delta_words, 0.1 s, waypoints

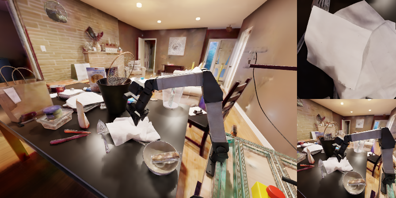R -38 372 501, -39 91 17, 49 5 87, 62. Camera 486, 2 40 91, 100 -4 0

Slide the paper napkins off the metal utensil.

R left 30 down 30 away 40 tipnear 1 cw 6 tipright 3 open 1
